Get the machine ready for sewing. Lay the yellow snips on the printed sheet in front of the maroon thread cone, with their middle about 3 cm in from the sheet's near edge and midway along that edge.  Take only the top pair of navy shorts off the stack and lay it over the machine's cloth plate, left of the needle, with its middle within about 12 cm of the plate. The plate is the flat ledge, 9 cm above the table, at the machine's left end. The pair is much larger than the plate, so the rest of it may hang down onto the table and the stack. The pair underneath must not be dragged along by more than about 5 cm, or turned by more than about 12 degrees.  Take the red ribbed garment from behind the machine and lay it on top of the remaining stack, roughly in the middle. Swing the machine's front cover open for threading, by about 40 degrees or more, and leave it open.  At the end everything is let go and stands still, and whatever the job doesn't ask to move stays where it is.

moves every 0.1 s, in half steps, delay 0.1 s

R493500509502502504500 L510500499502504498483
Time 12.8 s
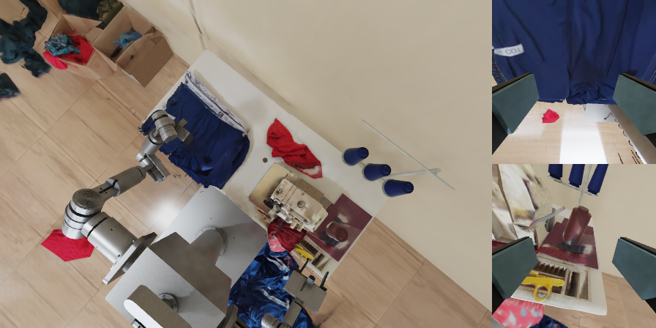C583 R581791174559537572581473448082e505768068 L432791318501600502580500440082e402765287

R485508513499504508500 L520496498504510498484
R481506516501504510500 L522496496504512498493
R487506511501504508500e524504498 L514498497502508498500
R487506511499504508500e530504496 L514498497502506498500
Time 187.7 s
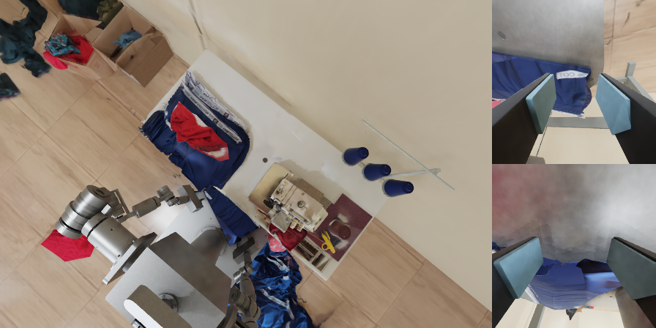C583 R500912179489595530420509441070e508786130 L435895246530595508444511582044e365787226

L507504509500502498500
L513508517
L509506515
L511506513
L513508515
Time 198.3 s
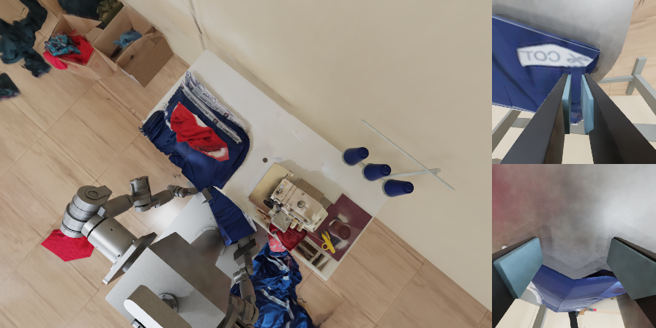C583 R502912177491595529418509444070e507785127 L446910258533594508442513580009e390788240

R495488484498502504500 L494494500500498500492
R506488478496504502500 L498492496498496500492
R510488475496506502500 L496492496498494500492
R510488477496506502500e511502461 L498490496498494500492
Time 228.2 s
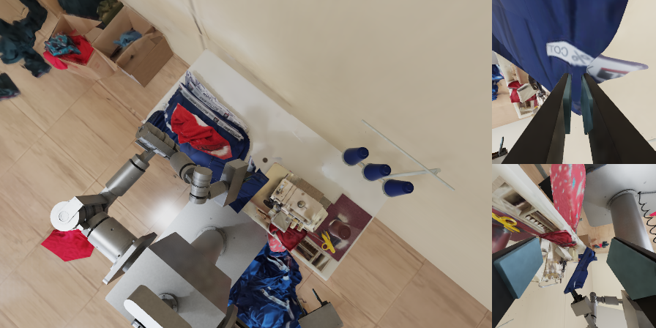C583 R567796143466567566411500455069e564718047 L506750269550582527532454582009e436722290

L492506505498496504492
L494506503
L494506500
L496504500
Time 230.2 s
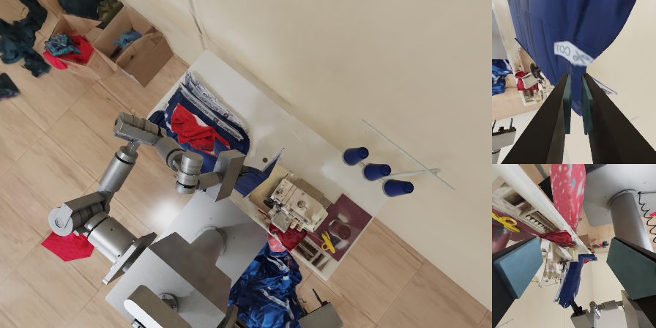C583 R567796143466567566411500455069e564718047 L503726273552583521537456582009e431700297

L475428530500518500492
L486458519500510498492
L496488506
L500500500
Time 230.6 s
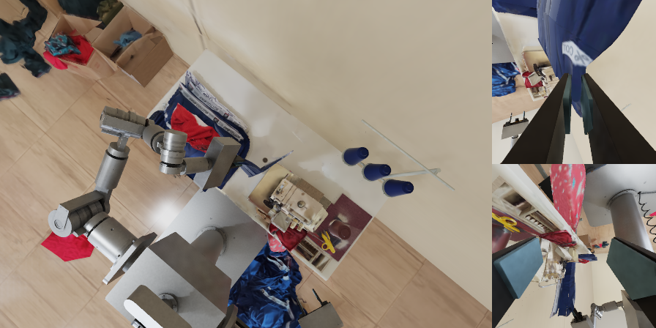C583 R567796143466567566411500455069e564718047 L499715278554583515545456578009e425694300

hold
hold
hold
hold
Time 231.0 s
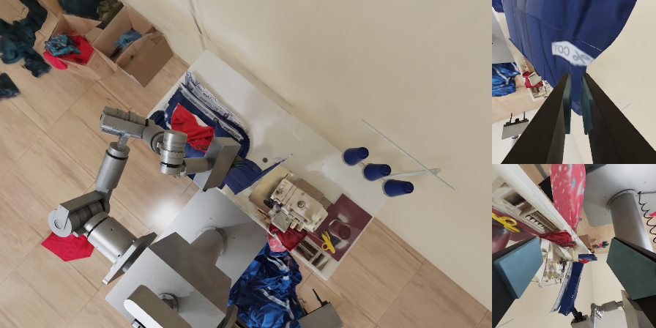C583 R567796143466567566411500455069e564718047 L499715278554583515545456578009e425694300

hold
hold
hold
hold
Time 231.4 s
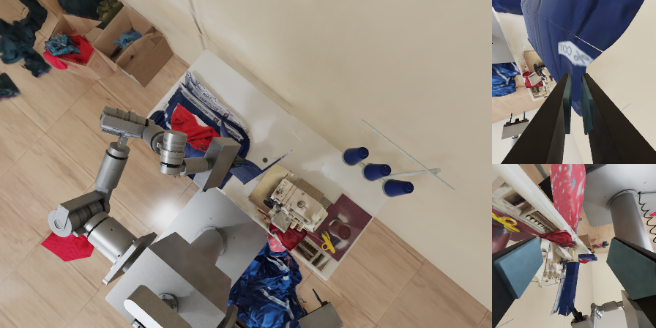C583 R567796143466567566411500455069e564718047 L499715278554583515545456578009e425694300

hold
hold
hold
hold
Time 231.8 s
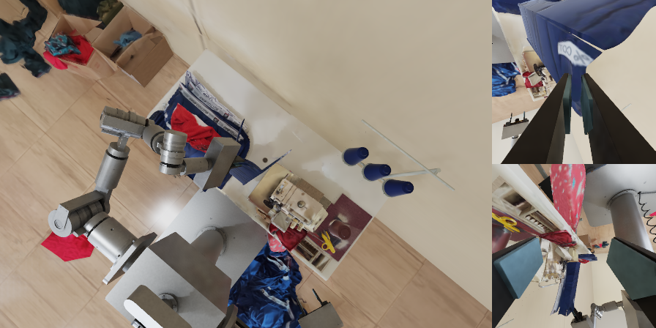C583 R567796143466567566411500455069e564718047 L499715278554583515545456578009e425694300

hold
hold
hold
hold
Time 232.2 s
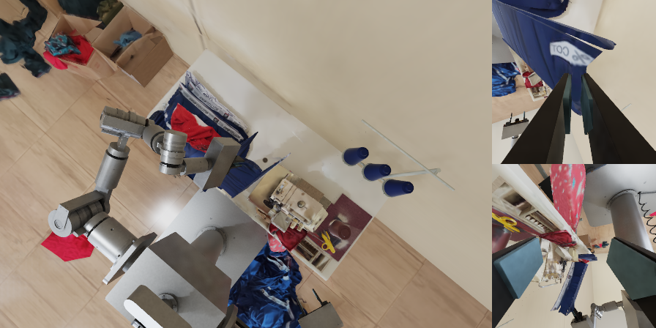C583 R567796143466567566411500455069e564718047 L499715278554583515545456578009e425694300

hold
hold
hold
hold
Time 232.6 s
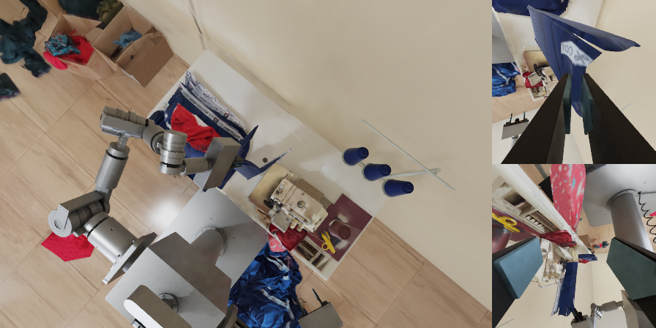C583 R567796143466567566411500455069e564718047 L499715278554583515545456578009e425694300

hold
hold
hold
hold
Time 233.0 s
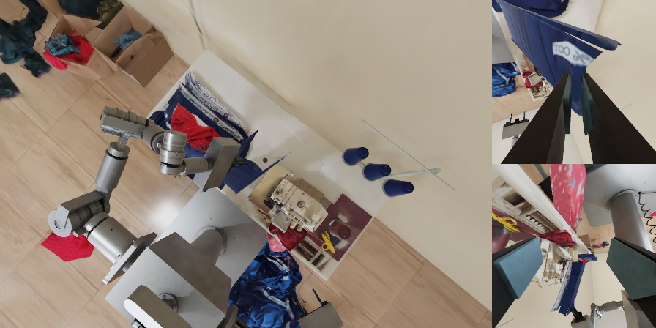C583 R567796143466567566411500455069e564718047 L499715278554583515545456578009e425694300

hold
hold
hold
hold
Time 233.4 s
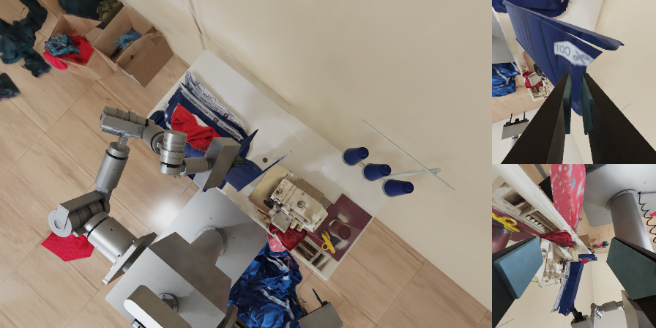C583 R567796143466567566411500455069e564718047 L499715278554583515545456578009e425694300

hold
hold
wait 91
L493500489
L486500481502500500492
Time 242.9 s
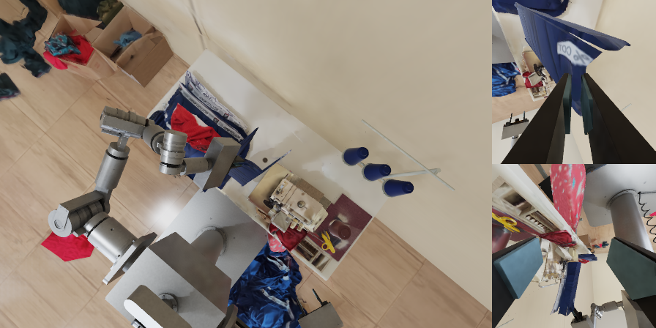C583 R567796143466567566411500455069e564718047 L499715278554583515545456578009e425694300

L489500485
L489498485502500500492
L484498481504498500492
L484498477
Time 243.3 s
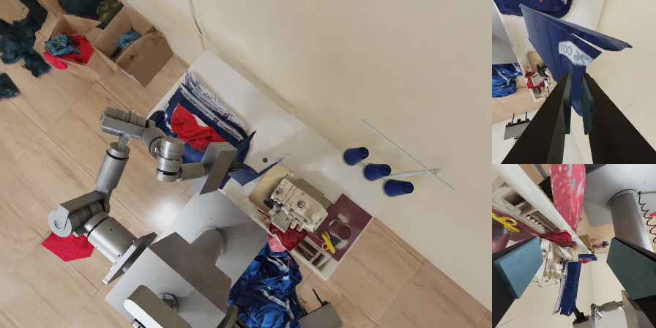C583 R567796143466567566411500455069e564718047 L496715274554583517545455577009e426694300

L484498477504500500492
L488498481
L488498481
L484498479502498500492
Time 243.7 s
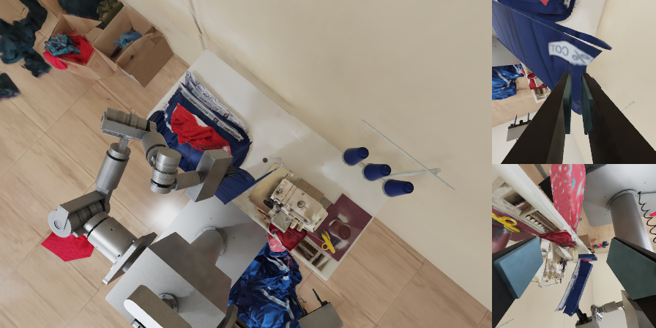C583 R567796143466567566411500455069e564718047 L493715270553582519545454577009e427692298

L484498479504498500492
L484498477
L488498481504500498492
L488498481
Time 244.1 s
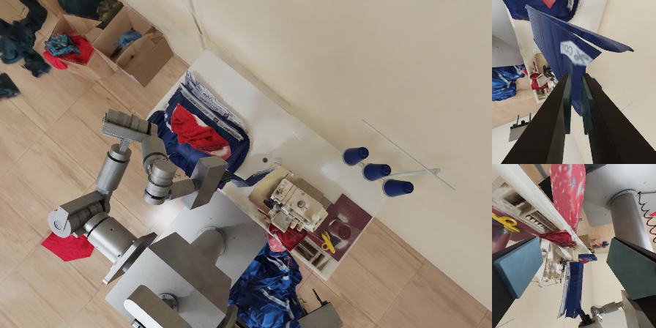C583 R567796143466567566411500455069e564718047 L489715265553582521544452576009e429690296

L484498479502500500492
L484498479504498500492
L484498479
L488498481
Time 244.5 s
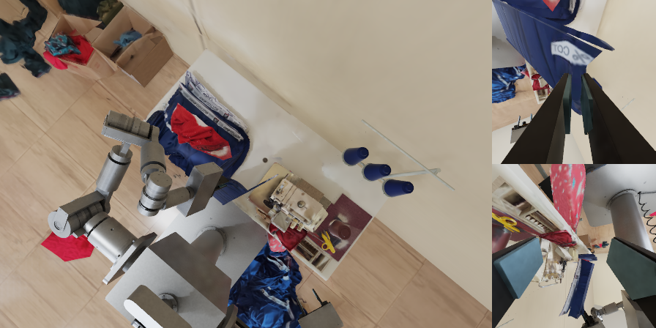C583 R567796143466567566411500455069e564718047 L486714261553581524543450575009e431688294

L488498481502500500492
L486498479504500500492
L484498477
L484498477504498500492
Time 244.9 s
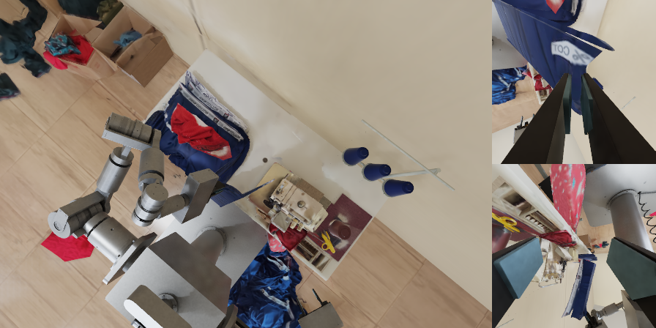C583 R567796143466567566411500455069e564718047 L483714257553581525543449575009e433686291

L488498481
L494502479
L498504476504498500492e505476482
L498506472e506470478
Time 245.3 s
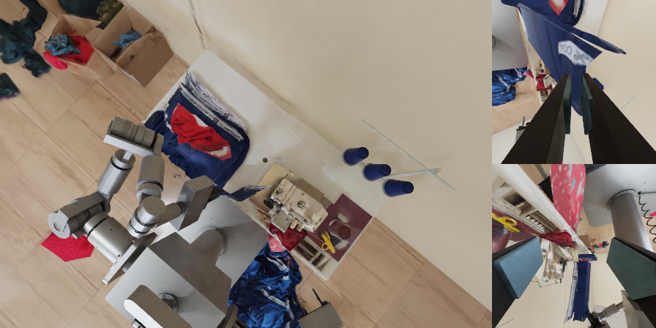C583 R567796143466567566411500455069e564718047 L480714252552581528542447574009e436683286

L498504474504498500492
L499502484
L507506487
L515510483502498500492
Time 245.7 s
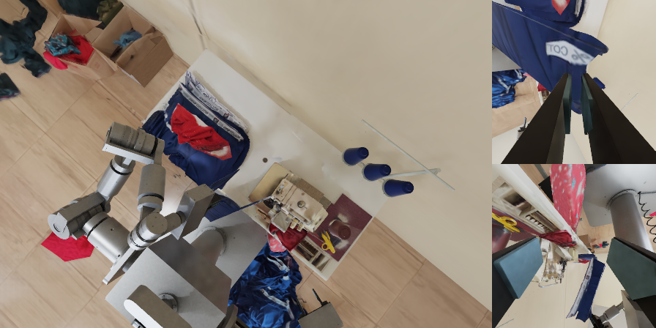C583 R567796143466567566411500455069e564718047 L480715248552580530542446573009e438680282

L518512481e507484483
L518510481502498502492e503482484
L517508485
L517510483500496500492
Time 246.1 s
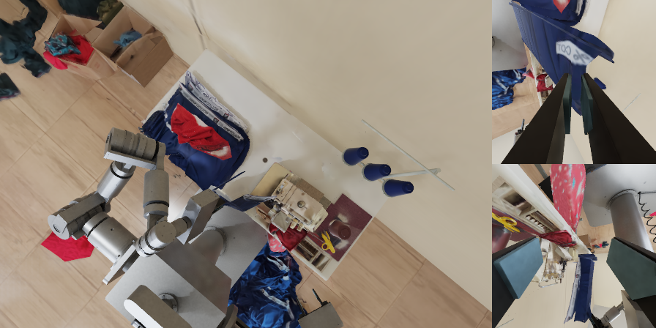C583 R567796143466567566411500455069e564718047 L484717244550580532541446573009e439678279

L517512483
L518512481502498502492
L520510482e506484478
L519510484502498502492e503482482
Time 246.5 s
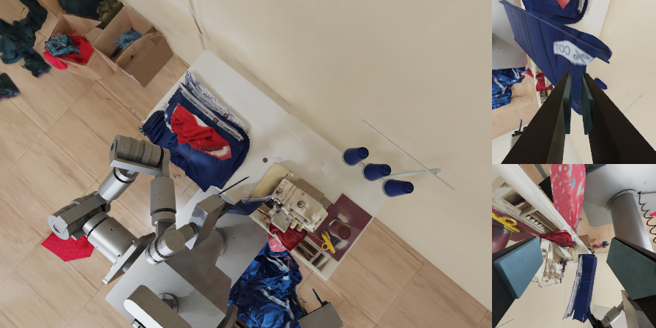C583 R567796143466567566411500455069e564718047 L488719240549581533540446574009e442678275

L517510485
L517510483500498500492
L519510486500496500492
L521512486
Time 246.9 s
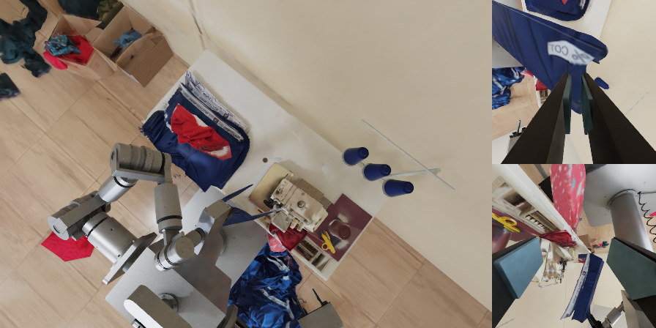C583 R567796143466567566411500455069e564718047 L492722237548581534539445574009e444676271

L521512486502498502492e506488476
L519510488e504486478
L520506502502498500492
L521508512
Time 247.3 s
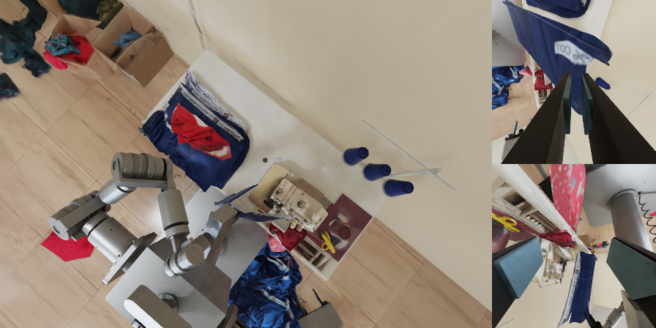C583 R567796143466567566411500455069e564718047 L496724235547581536538445575009e445675267

L523506516
L515504511
L513502513
L514502519
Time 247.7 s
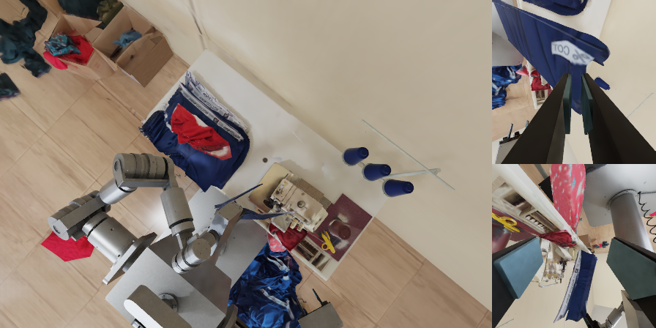C583 R567796143466567566411500455069e564718047 L500725237547581536538445574009e445676268

L516502521
L513502515
L513502515
L514502519e503520508
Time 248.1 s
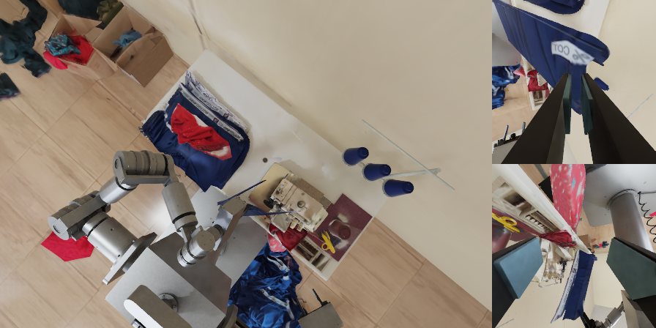C583 R567796143466567566411500455069e564718047 L503725240547581536538445574009e445677270

L516504521e505524508
L511504513
L511502515
L516502519
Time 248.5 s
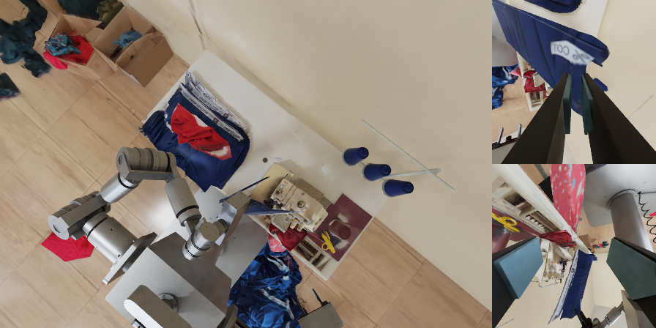C583 R567796143466567566411500455069e564718047 L506726245547581536538445574009e445681272

L518502524
L511502515e506520504
L509502517e506524504
L510504521
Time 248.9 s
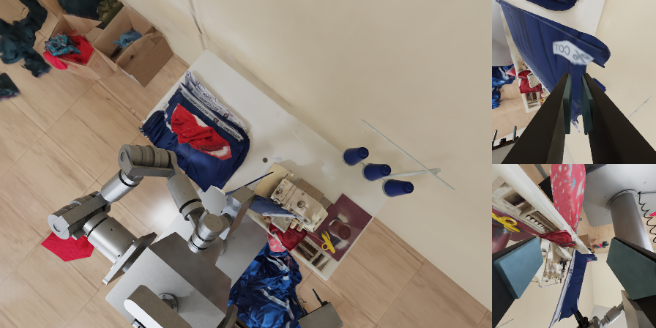C583 R567796143466567566411500455069e564718047 L509726249547581536538445574009e445683274

L510504525
L506502525502498500492
L504502526
L502502520e501522508
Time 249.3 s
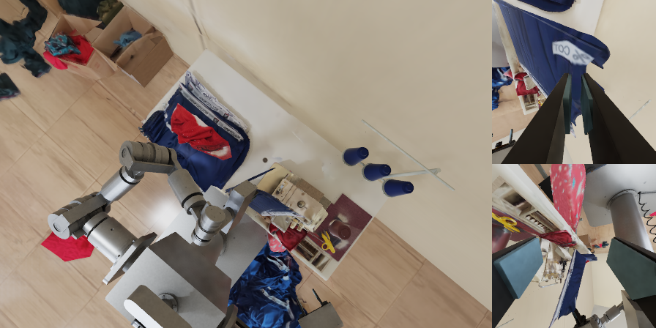C583 R567796143466567566411500455069e564718047 L511727253547581537538444574009e444685276

L501504518500498500492e503526508
L501506516
L500504520500498498492
L501502514
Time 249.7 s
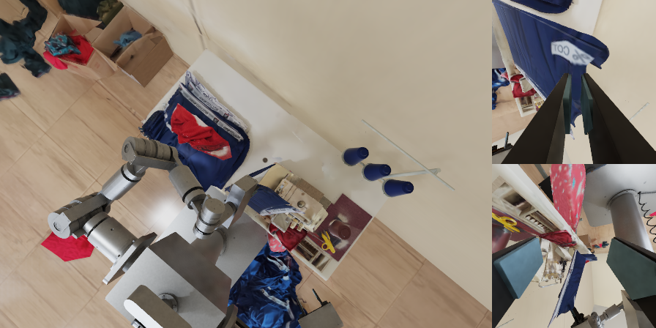C583 R567796143466567566411500455069e564718047 L511727258547580538536444574009e444688279

L501504510
L501506512500498498492
L501506514e502524506
L501506512e502526504
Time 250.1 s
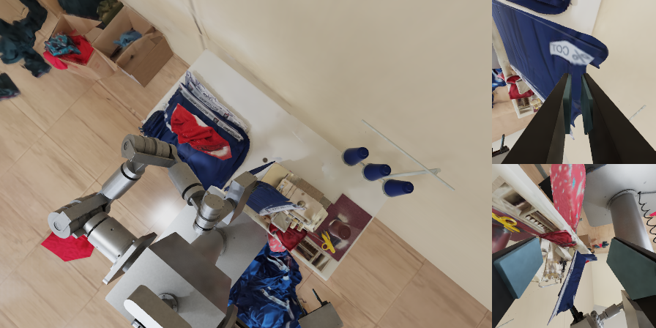C583 R567796143466567566411500455069e564718047 L511728260547579538535443575009e443690280

L501508508498498500492
L501506510
L502504506
L502502506500500498492
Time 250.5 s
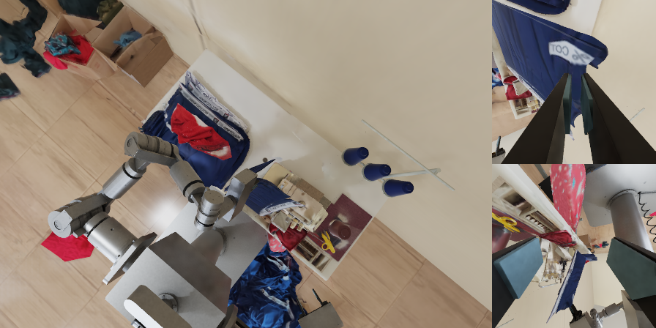C583 R567796143466567566411500455069e564718047 L512729262547580538534444575009e443693281

L501502508
L502504506498498498492
L502504506e502516502
L500502506
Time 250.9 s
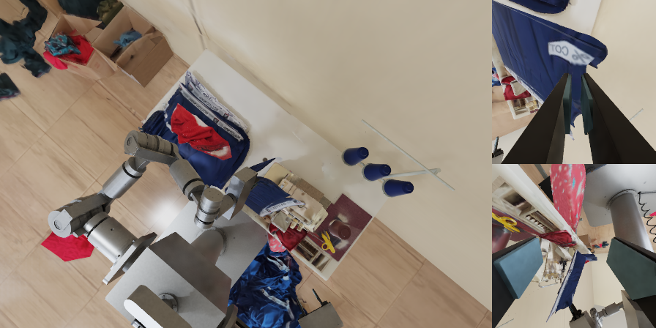C583 R567796143466567566411500455069e564718047 L512730264548579538533443576009e443694282

L500504502
L502502504
L502502504
L500502504
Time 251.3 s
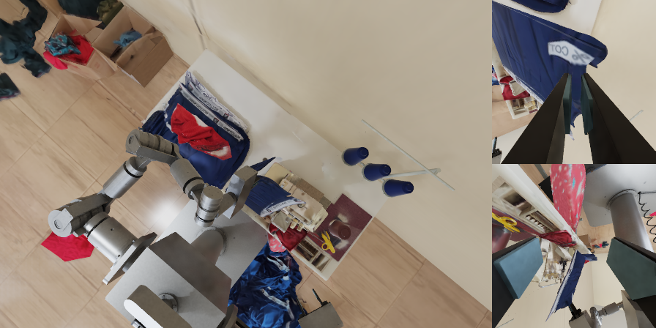C583 R567796143466567566411500455069e564718047 L512730264548579538532444576009e443696283

L500502504500498498492
L502502506
L502502504
L500502504
